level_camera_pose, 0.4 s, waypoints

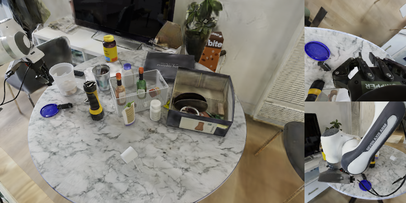R -533 693 843, 19 98 7, -20 -3 98, 31. Camera 742, 1 70 71, 100 -2 0
R367673461519598507480497598031

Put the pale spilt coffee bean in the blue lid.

R366674459518598503484500599031
